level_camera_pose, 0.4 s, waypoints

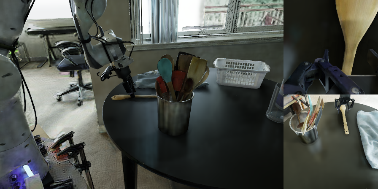R -59 470 935, 35 94 -4, 3 3 100, 66. Camera 497, -2 45 89, 100 3 0
R485618484535594496503503600066

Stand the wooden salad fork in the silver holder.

R485622485534594499503500600066
